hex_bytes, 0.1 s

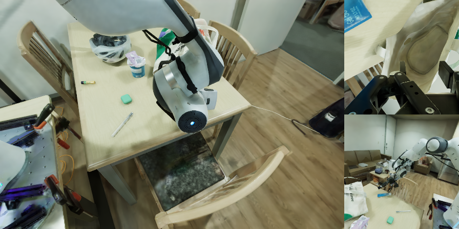R 64 463 546, 4 41 91, -70 -64 32, 51. Camera 590, 0 78 63, 100 0 0

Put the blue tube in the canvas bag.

87A7C578386E8497796A7
